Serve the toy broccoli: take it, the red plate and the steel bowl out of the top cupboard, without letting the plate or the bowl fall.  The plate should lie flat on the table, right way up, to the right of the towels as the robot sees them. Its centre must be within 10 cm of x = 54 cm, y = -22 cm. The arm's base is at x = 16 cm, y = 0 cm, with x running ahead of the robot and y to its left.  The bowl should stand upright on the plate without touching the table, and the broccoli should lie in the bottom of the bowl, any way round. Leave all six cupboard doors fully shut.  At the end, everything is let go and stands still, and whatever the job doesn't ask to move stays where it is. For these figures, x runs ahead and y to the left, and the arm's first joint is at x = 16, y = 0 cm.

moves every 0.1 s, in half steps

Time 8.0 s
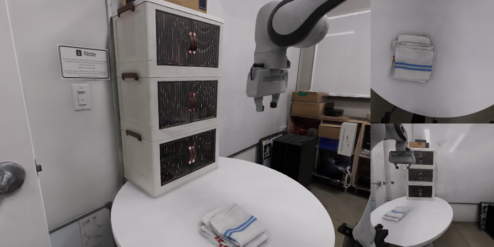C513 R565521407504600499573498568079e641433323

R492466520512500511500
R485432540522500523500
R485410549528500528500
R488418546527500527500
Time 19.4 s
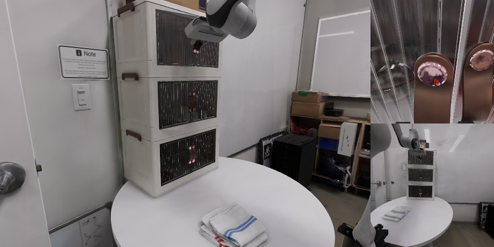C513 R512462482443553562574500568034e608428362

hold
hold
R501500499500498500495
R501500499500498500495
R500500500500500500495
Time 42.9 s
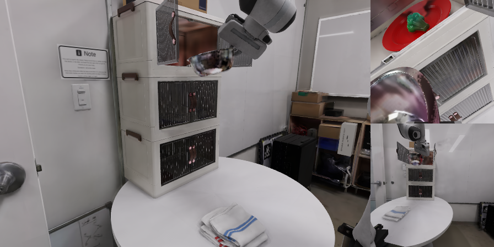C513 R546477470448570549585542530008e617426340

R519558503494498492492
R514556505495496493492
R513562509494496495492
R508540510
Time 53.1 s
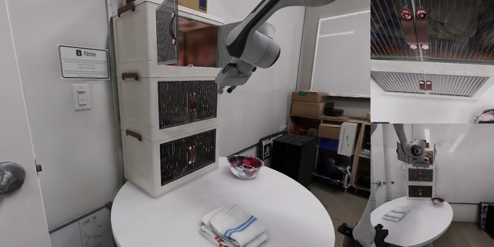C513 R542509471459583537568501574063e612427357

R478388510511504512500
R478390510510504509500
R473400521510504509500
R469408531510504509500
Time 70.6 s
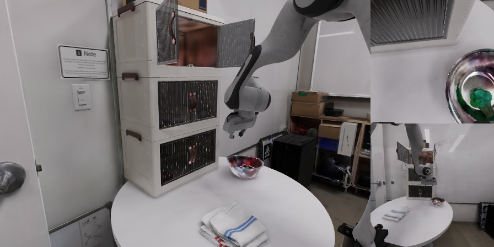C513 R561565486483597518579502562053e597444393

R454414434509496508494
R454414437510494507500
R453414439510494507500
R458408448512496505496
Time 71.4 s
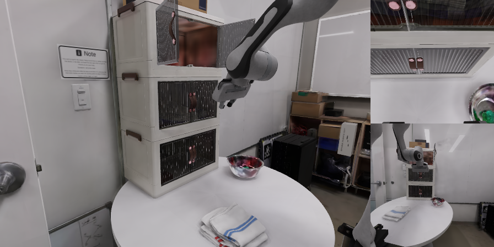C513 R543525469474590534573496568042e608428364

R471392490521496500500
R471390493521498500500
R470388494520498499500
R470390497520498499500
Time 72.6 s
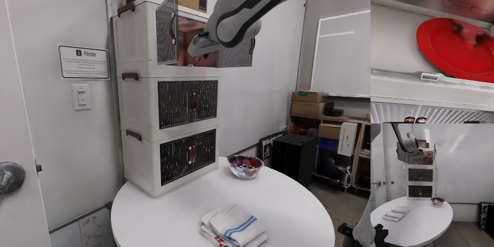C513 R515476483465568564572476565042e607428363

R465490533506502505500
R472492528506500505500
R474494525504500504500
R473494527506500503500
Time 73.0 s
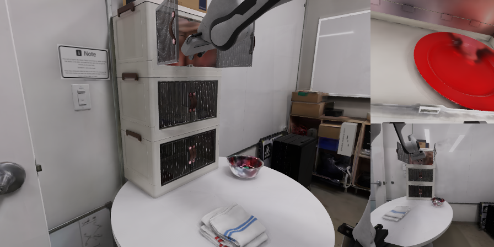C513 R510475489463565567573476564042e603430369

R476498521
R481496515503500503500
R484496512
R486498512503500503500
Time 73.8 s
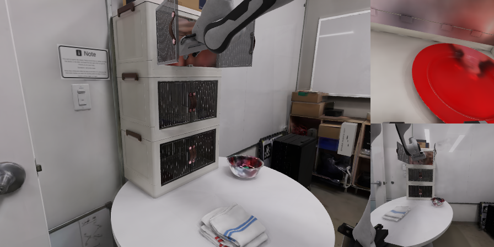C513 R505474493462562568574476563042e600433374

R494500503
hold
hold
hold
hold
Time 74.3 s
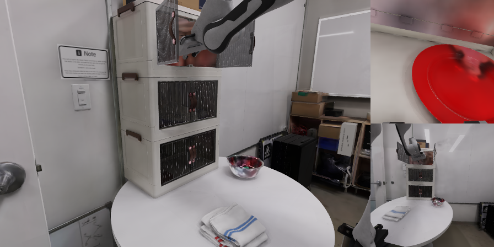C513 R505473493462562568574476563042e599433375

R480512517500494497500
R459522536500490494500
R448526545497488494500
R451522545498488493500
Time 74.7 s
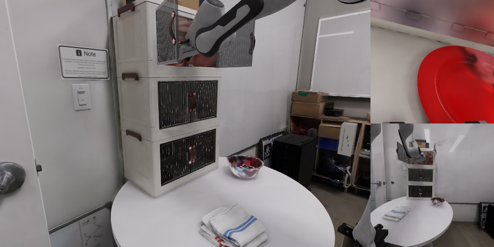C513 R497478499460564565568473568042e594438382

R454516542498486493500
R455518540497488494500
R461522540498490496500
R470516533498492496500
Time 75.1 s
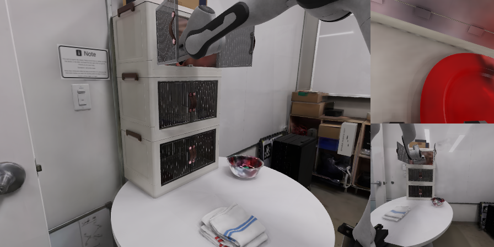C513 R489482507458567562562471573042e589445391

R473512524498494496500
R480510519499494499500
R487510515
R493514510
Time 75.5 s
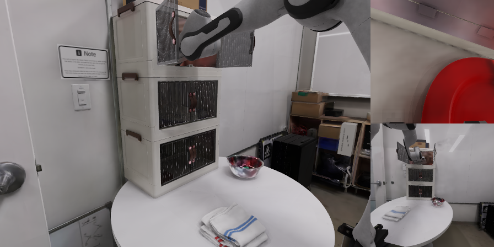C513 R486485510457568560559471575042e586450395

R496514510
R496508507
R498506509
R499508507
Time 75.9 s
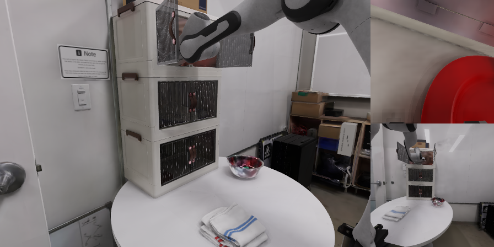C513 R485487511457568560559471575042e585451396

R498514509
R498512509
R497504506500500500460
R500498503500500500460
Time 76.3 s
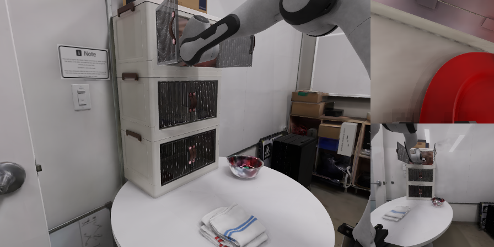C513 R485489512457567560559471575025e585453397

R499498501500500500472
R500508500499500499479
R500508500499500499480
R500506500499500501480
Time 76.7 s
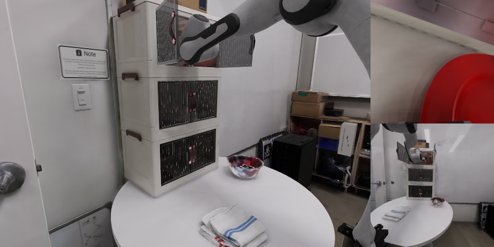C513 R485488512457567560558470575021e585453397

R500504500
R500504500
R500504500
R500504500
R500504500
R500504500
R500504500
R500504500
R500504500
R500504500
R500504500
R500504500
R500504500
R495480493503490508490
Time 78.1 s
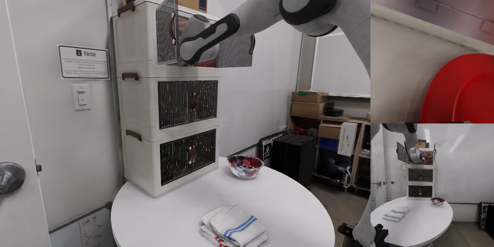C513 R485488512456567560558471576021e585452397

R492458488509482517490
R502446480512474516490
R510450477513472509482
R520456472514466505484
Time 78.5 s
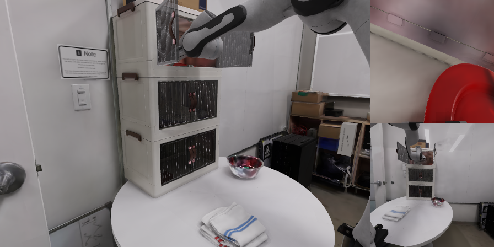C513 R485479509440557556547469583014e592449398

R531460472516464501485
R538472473517464496487
R537478474519466493488
R533488476521466495490
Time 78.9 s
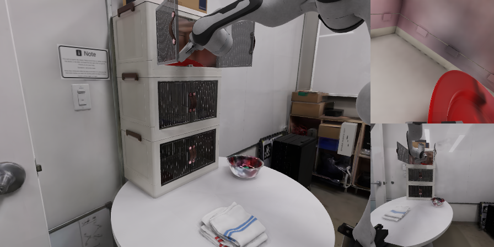C513 R492474504429553546525457587010e605445398

R532492480524466495491
R535494483525468496491
R534494480525468496492
R537488474527470497493
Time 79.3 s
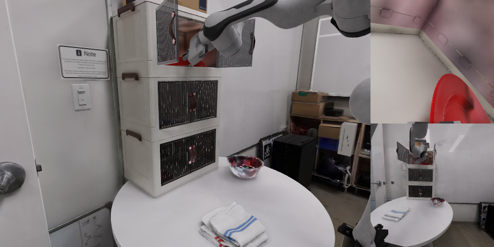C513 R500473500421548537501441580006e620446401

R540482471528472499493
R544476467530476497494
R544472464531476498495
R545468457524484497496
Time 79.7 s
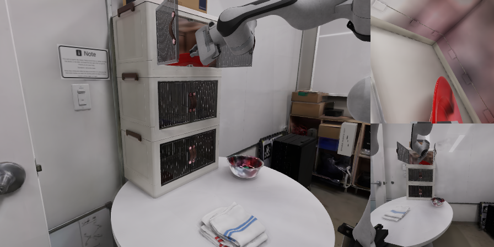C513 R507469494416544533490428569004e632447400

R546464452517490496497
R535470459513496495497
R530468457507500495497
R535468456503504494497
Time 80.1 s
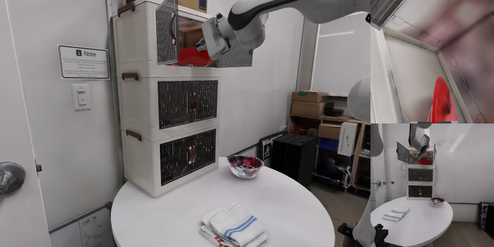C513 R514464485416543534487424564004e641444394

R543462447504506493497
R531472460504504493497
R531480460503504494497
R536482454501506493497
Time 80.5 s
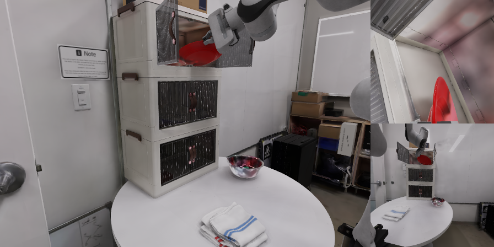C513 R521459476419546536486425565004e646439383

R545476441501508490497
R528484460501504493497
R528492463500506494497
R536498454498508493497
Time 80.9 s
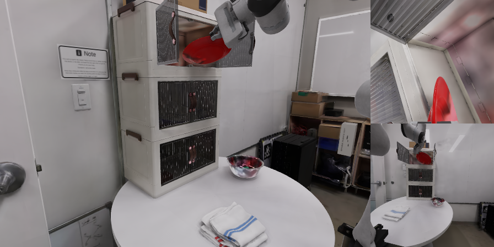C513 R529457466424551540486427567004e651436370

R549496437498510490497
R535494456498506493497
R532504462497504494497
R535516456495506493497
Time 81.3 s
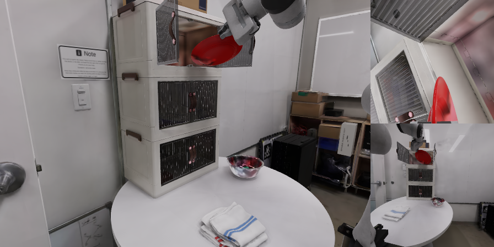C513 R535458458427556541486430570004e657436361

R544518445495506493497
R545530457496502496497
R537546468494498497497
R528552475494496497497
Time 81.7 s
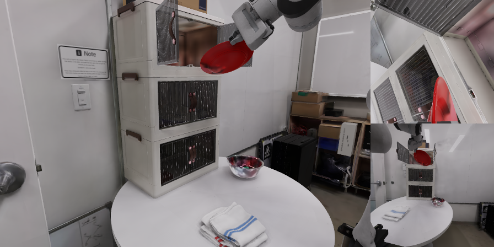C513 R543466449430560538485435574004e664440354

R527554482496494499497
R524556489496492502497
R524568492494492503497
R514542494497494503497
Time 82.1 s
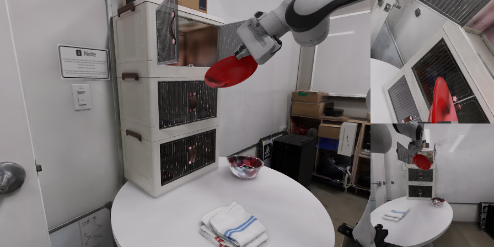C513 R548480446427561531483439577004e671445355

R515540492497492500497
R518548492497492500497
R524568489493490502497
R517546494497494503497
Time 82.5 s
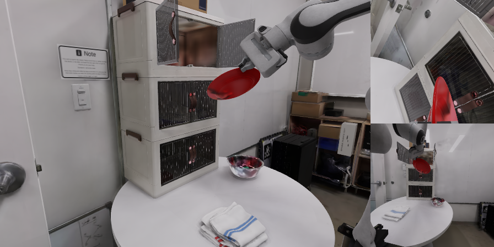C513 R552490444425562525480443579004e676450357

R515540495499492501497
R517550496497492500497
R524570492493490502497
R518544495497494503497
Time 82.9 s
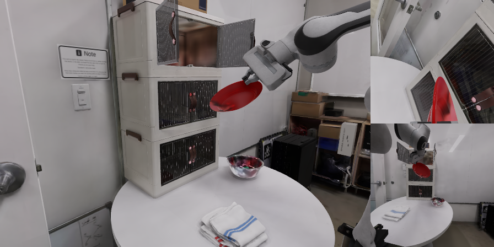C513 R555501442424562519476446581004e680455359

R515540495497494503497
R517550494496492502497
R525570490494490503497
R520544496499492501497
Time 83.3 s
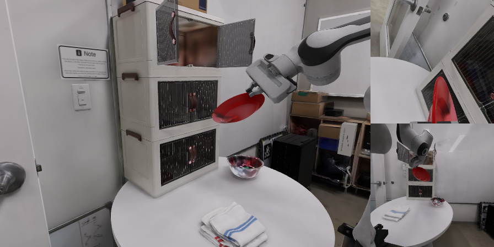C513 R559512440422561512473450582004e684460361

R518542498500494500497
R521550498500494500497
R527570494497492503497
R518546498500494503497
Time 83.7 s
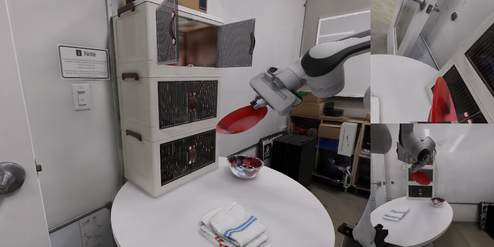C513 R563523438421561507470452582004e687465361

R518542501501494501497
R521550500503494500497e515528508
R530570497501492501497e520540508
R520546499503494503497
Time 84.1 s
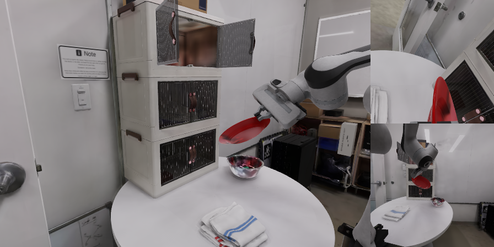C513 R568534437420560503467452581004e690471362

R521544500504494501497
R526552502506494500497
R534570501504494501497
R523546505506496503497
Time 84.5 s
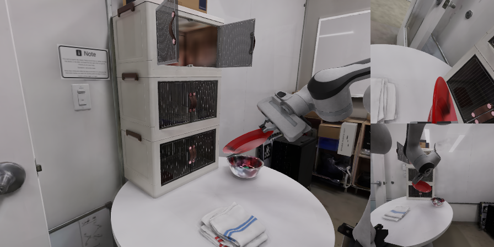C513 R573546436419558501465450579004e693476363

R520542505507496501497
R524552503508494500497
R534570504509494502497e516542501
R524546506506496503497e515538498
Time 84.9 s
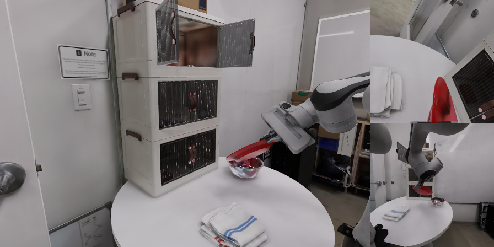C513 R578556436418557501463447576004e695481363

R523544505507496501497
R529554504508494500497
R537570504510494501497
R526548504509496502497
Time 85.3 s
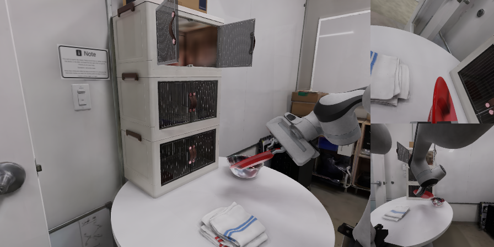C513 R583567435417556500462443573004e697488362

R524544503507496501497
R528552501508494500497
R537570504510494501497
R524550506507496501497
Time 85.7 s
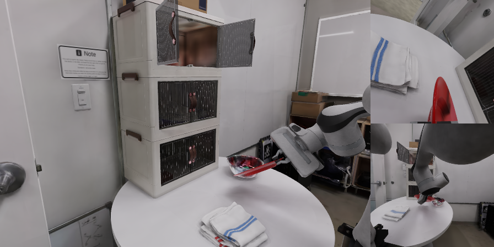C513 R588578435417555500460440569004e698495361

R523546505507496501497
R528554501508494500497
R537572501507494501497
R523546502
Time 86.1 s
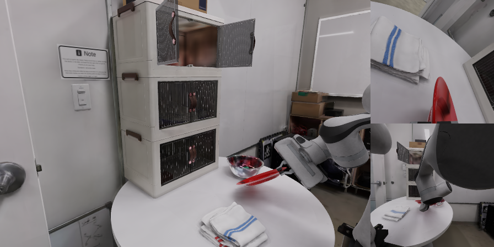C513 R593589435416554499459437566004e699502360

R516540503500498497497
R517550499497498492497
R520568499491498489497
R513564501488498489497
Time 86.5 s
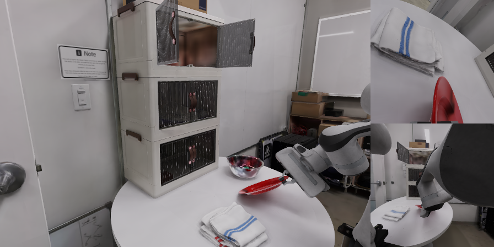C513 R596599434418557495456442569004e699504364

R504554501487498488497
R508558500487498488496
R511558499487500488495
R511558499487500488494
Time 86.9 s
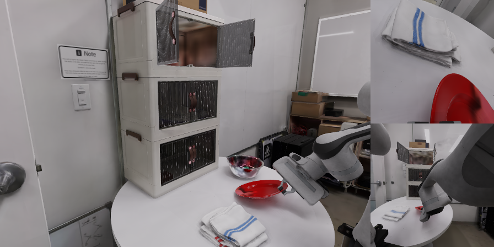C513 R596610432422562488452454575008e696505373

R508554500487500488493
R506546503488500489492
R507536504491500492492
R509522502
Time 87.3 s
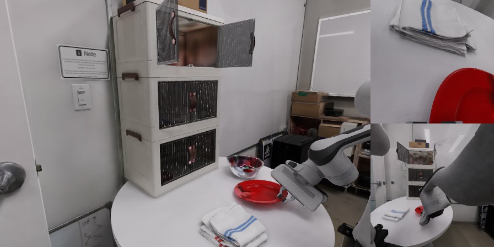C513 R597618432426565483450463578010e694507380

R509520502498500496491
R509520502498500496491
R507522504497498494491
R507520504497498494490
